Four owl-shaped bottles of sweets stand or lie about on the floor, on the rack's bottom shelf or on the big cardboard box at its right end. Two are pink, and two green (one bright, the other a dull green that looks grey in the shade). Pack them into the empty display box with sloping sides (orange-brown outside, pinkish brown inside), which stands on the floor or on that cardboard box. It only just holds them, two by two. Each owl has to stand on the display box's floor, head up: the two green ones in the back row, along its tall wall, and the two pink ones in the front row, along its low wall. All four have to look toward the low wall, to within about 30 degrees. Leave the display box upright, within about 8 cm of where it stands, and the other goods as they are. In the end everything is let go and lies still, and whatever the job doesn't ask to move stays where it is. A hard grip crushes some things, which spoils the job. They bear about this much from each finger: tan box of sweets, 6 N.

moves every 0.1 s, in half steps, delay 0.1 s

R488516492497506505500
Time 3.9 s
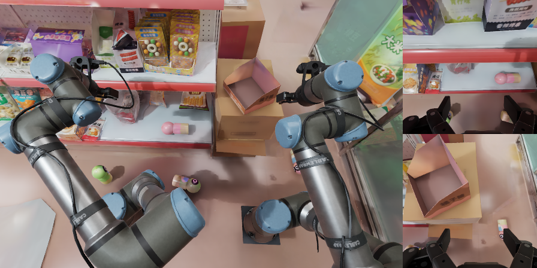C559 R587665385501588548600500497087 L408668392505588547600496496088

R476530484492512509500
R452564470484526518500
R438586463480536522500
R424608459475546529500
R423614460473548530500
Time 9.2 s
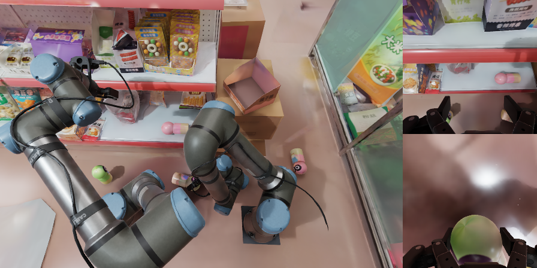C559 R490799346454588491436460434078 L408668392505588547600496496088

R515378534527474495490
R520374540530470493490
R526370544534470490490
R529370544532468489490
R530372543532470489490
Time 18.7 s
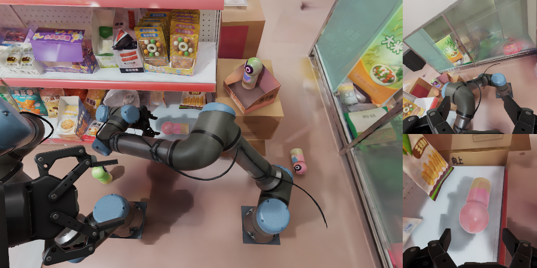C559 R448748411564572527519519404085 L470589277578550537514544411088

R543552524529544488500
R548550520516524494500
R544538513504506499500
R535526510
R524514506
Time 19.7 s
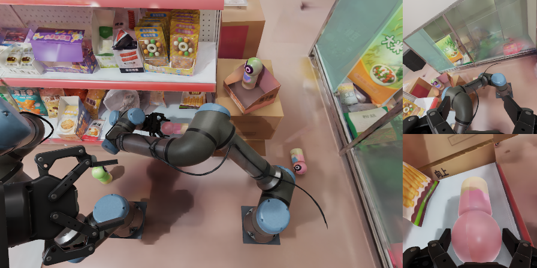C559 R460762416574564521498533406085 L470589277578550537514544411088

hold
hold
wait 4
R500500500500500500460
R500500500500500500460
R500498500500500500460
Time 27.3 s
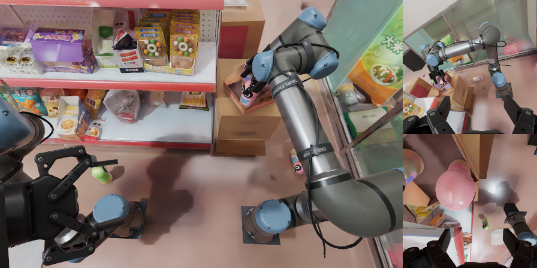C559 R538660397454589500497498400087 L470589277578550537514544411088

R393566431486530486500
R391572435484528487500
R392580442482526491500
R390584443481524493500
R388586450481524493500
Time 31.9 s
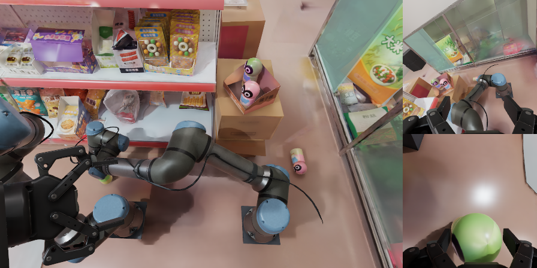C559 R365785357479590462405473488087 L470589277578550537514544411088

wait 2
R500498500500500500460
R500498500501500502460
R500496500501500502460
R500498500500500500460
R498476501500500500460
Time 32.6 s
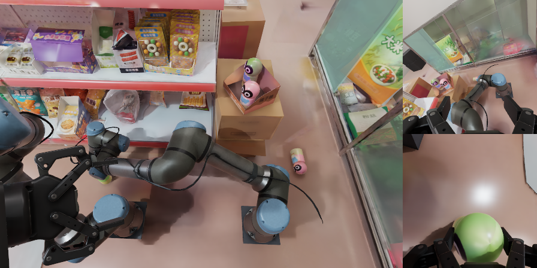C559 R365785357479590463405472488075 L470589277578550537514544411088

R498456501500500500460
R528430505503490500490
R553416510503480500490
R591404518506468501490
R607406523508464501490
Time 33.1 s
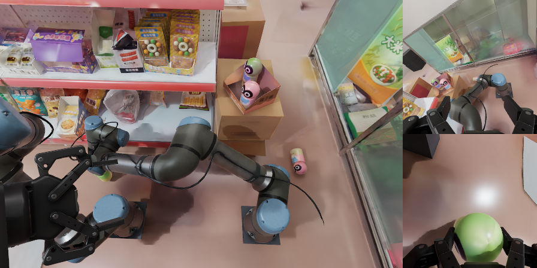C559 R371772358482591462406473480074 L470589277578550537514544411088

R621408524511460501490
R620410525510460502490
R623412525510460502490
R624412524510460502490
R626414523510460502490
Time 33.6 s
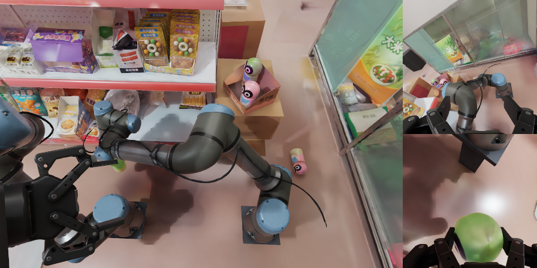C559 R395754363492593464416475453074 L470589277578550537514544411088

R626414523510460502490
R626414523510460502490
R624414521510460502490
R624414521510460502490
R624414521511460501490
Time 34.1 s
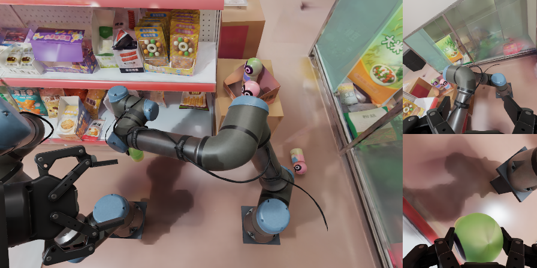C559 R427732368502596471438479424074 L470589277578550537514544411088

R623410520511460501490
R623410520510460499490
R622410518508460501490
R622410518508460501490
R621408517508460501490
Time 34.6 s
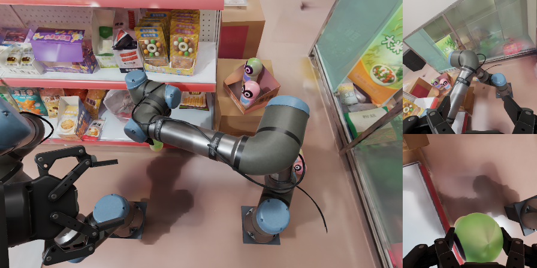C559 R455712372510598481466485407074 L470589277578550537514544411088

R621408517510460499490
R619406515510460499490
R618404516509460498490
R617402515507460496490
R614402515507458496490
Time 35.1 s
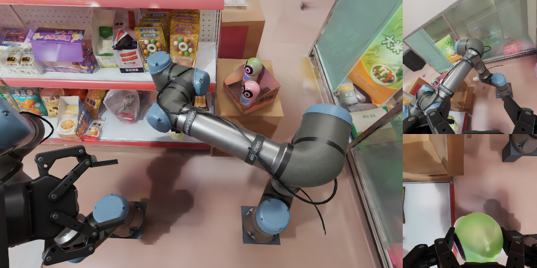C559 R482690376515598491497492400074 L470589277578550537514544411088

R612400516507458496490
R611398517507458496490
R612396519506458495490
R611396517503458495490
R609398521502458493490
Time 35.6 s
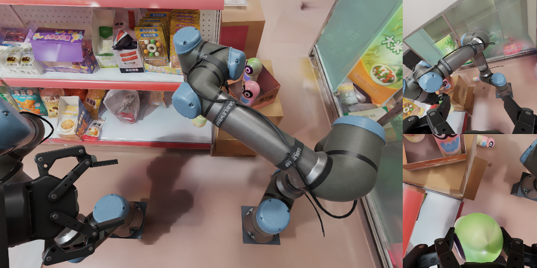C559 R505670379520598501527496404073 L470589277578550537514544411088

R609398524502458490490
R609400531501458489490
R608400535501460489490
R609408547498460488490
R607416554498460486490
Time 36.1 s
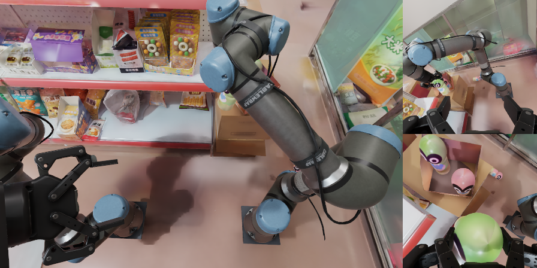C559 R533644386526596510559493420073 L470589277578550537514544411088

R609430571496464483490
R608440582495466481490
R606462599493472482490
R604476606494476484490
R585496599497484487490
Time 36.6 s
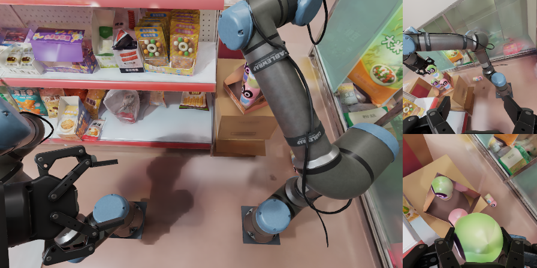C559 R558630403535593515577481439073 L470589277578550537514544411088

R569504586498488488490
R545510564499494493490
R534508550499496496490
R516504526
R507502512
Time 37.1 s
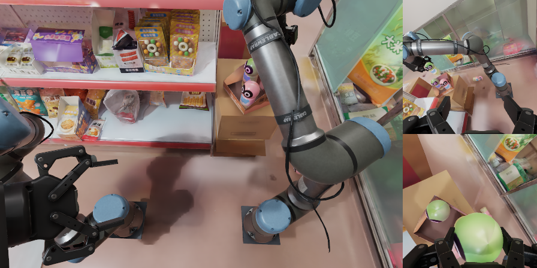C559 R570631419540590516580474445073 L470589277578550537514544411088

hold
hold
R492528509
R483556517502502499490
R487592513
R494606505
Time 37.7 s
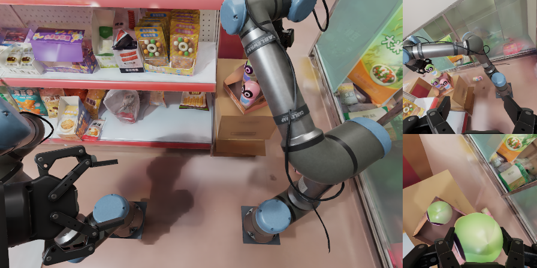C559 R569638422540590516579474445073 L470589277578550537514544411088

R502610499
R502600499
R502584499
R502576499
R505566493
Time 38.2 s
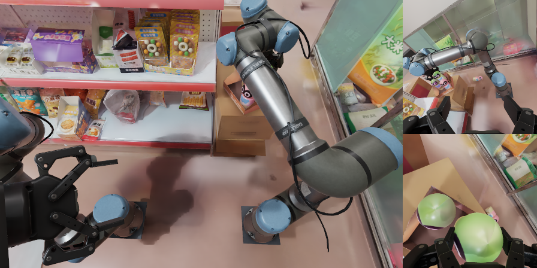C559 R569660422541590516579474445073 L470589277578550537514544411088

R510560487
R511546488
R508538494
R503526497
R502520499
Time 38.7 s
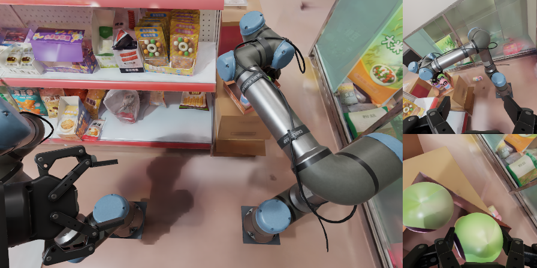C559 R570672421541590516579474445073 L470589277578550537514544411088

R502510499500500500514
R500506500500500500508
R502502499500500500508
hold
hold
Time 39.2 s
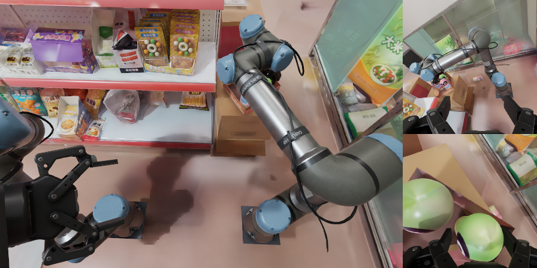C559 R570674420541590516579474445082 L470589277578550537514544411088

hold
hold
R492482496
R484464493
R470430486503500503500
R465412480504498505500
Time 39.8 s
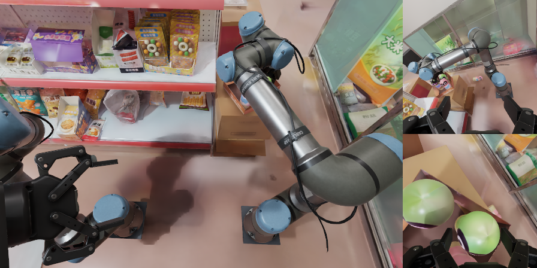C559 R569670419541590516579474445081 L470589277578550537514544411088

R503428453522486520506
R547458432538476536506
R587510417545470541505
R589536423538470533500
R592572429531472521500
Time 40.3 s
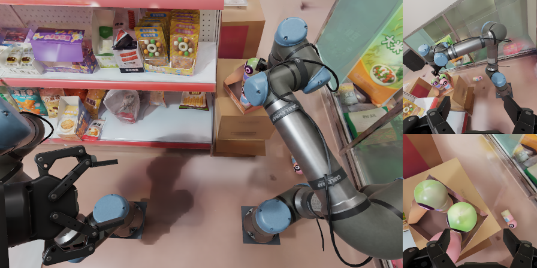C559 R575661407517590541589503454087 L470589277578550537514544411088

R588584434527476514500
R583602441521480506500
R580608443518482503500
R577614449514486501500
R576618450513488500500
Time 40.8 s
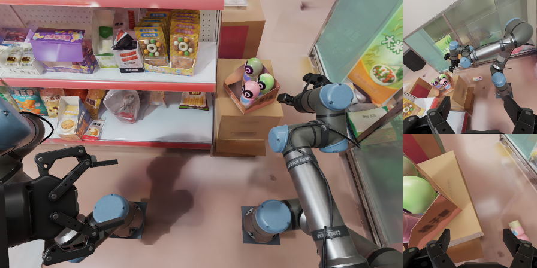C559 R595682393501581559595518473087 L470589277578550537514544411088

R571622454510490497500
R569622455510490494500
R568624459510492494500
R568626459510492494500
R565626459509492495500
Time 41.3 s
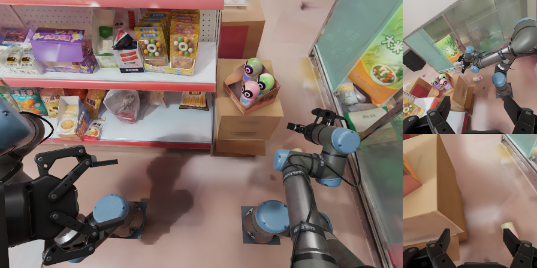C559 R612710382499575566597517482087 L470589277578550537514544411088

R564624457508494494500
R562622459509494495500
R560622460509496495500
R559622461509496498500
R559620461509496498500
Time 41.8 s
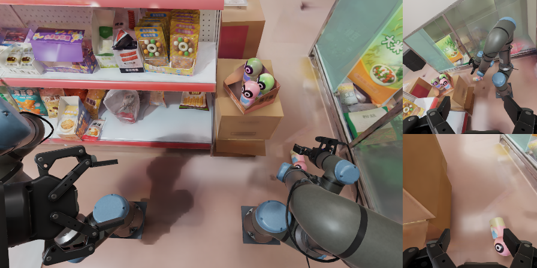C559 R626738373499570572598514488087 L470589277578550537514544411088

R558618460512494498500
R558620460513494497500
R558622460514496498500
R558624460516496500500
R556626458517496502500
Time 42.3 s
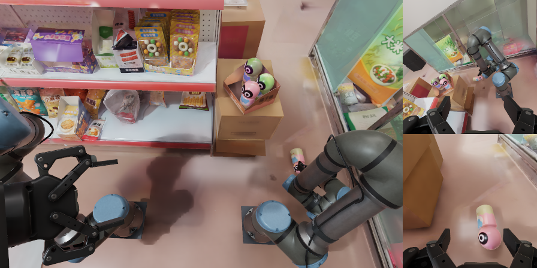C559 R640765364497562578599513493087 L470589277578550537514544411088

R555626460517494502500
R541606468513494500500
R528586477510494499500
R511546488506498501500
R505520496
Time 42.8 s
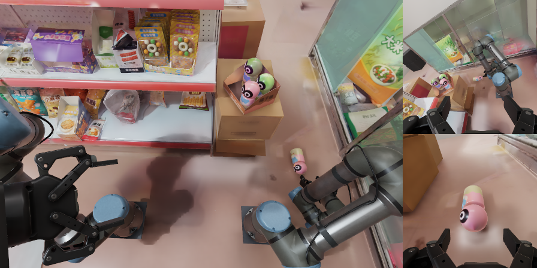C559 R649789357494554584599514499087 L470589277578550537514544411088

hold
hold
hold
hold
R495518528
R492536556
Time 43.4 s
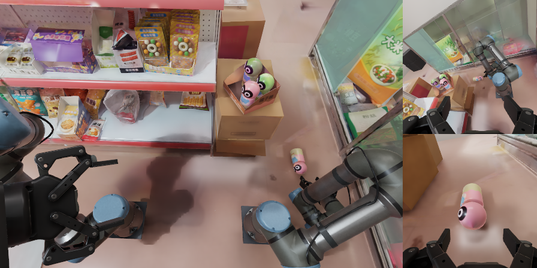C559 R650790357494553585599514499087 L470589277578550537514544411088

R488552583
R488556588
R489548574
R495536556
R498522533
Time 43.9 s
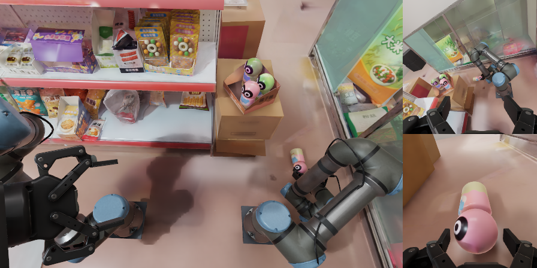C559 R647800373494553585599514499087 L470589277578550537514544411088

R499516527
R499508511
R501504507
hold
hold
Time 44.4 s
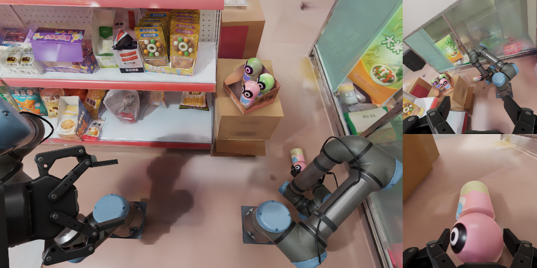C559 R647803378494553585599514499087 L470589277578550537514544411088

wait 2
R500500500500500500460
R500498500500500500460
R500498500500500500460
R500498500500500500460
R500476500500500500460
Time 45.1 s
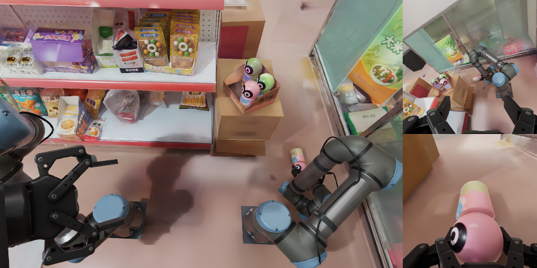C559 R647803378494553585599514499072 L470589277578550537514544411088

R500454500500500500460
R491436502480502507490
R481436505457504515490
R474438509441506520490
R475446508440506522490
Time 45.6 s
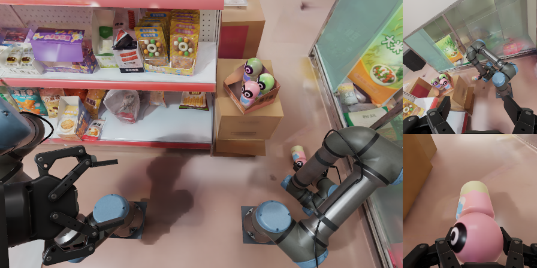C559 R645793378491566574598520494072 L470589277578550537514544411088

R478454508440508522490
R480456507440510519490
R484460508438512516490
R484462506435512515490
R487466506429514515490
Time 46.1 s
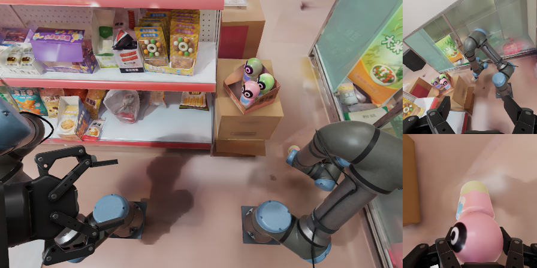C559 R640784379482592535593527474072 L470589277578550537514544411088

R487468503426514515490
R490474501420514510490
R492480499417514507490
R490488501424512503490
R486492502435510500490
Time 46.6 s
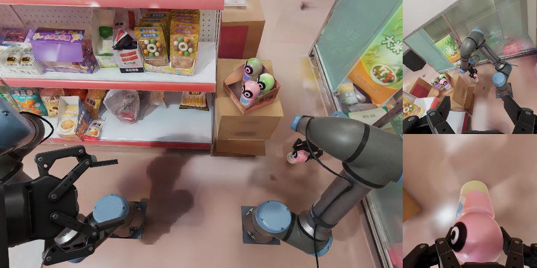C559 R637778379474594477586511451072 L470589277578550537514544411088

R490496501463504499490
R496500501486502499490
hold
hold
hold
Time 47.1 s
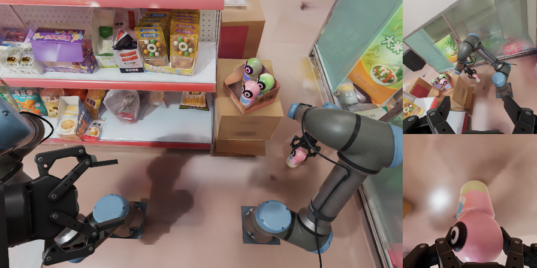C559 R636777379474587458585500447072 L470589277578550537514544411088

hold
R500514500
R499530498498500501490
R497536497
R497532497
R500522500
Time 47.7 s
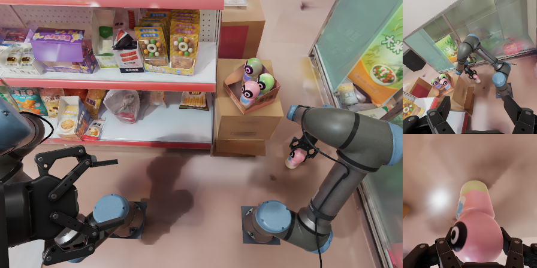C559 R636781379473586457585500447072 L470589277578550537514544411088

R499518498
R499510498500500500515
R499508498500500500515
R499504498500500500515
R500502500498500501511
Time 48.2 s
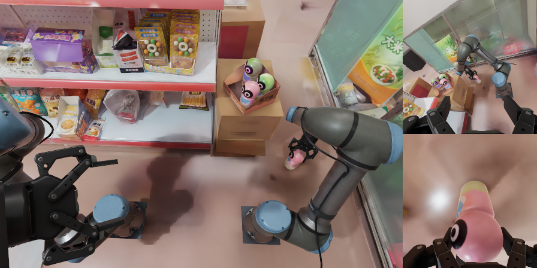C559 R636784379473587458585500447076 L470589277578550537514544411088

hold
hold
hold
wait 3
R504484507
R511466517
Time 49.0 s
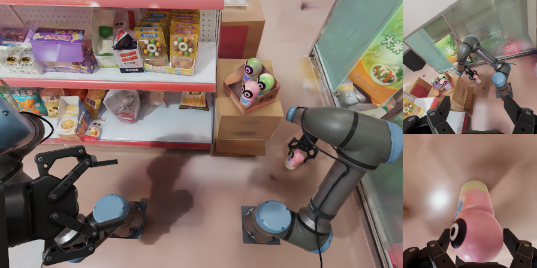C559 R636784379473586457585500447087 L470589277578550537514544411088

R519438529503506497500
R523420533505512493500
R511428517516544482500
R500446497524572472500
R492460484531590466500
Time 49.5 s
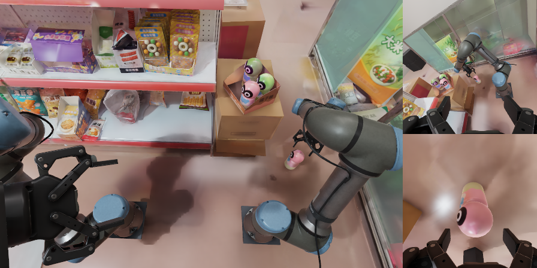C559 R639772384473588462579498439087 L470589277578550537514544411088

R493460488530588464500
R495462488532586463500
R498462486532584463500
R500466487528570468500
R498470488524558475500
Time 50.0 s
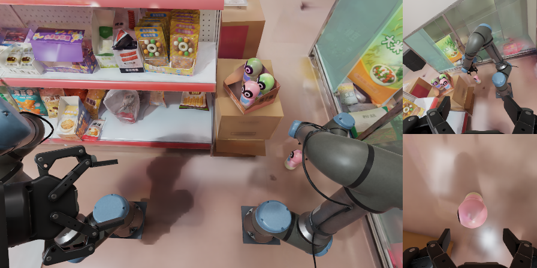C559 R637763380490599505515506401087 L470589277578550537514544411088

R499484496514532486500
R499492498506512495500
hold
hold
hold
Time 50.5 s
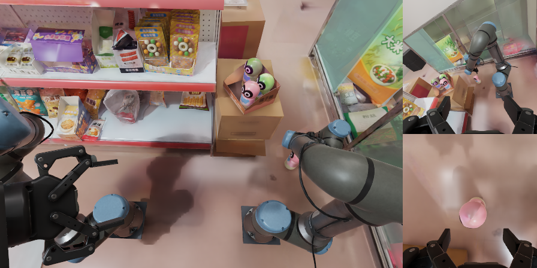C559 R637760378500599514497514401087 L470589277578550537514544411088

hold
R501530507500506500500
R503564513500512500500
R503596516499514498500
R503602516499512498500
R502586512500508500500
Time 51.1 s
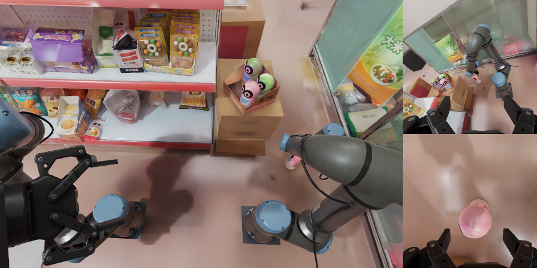C559 R638769381501599514491514401087 L470589277578550537514544411088

R501566507
R499540506
R500530503
R498516501
R500506500
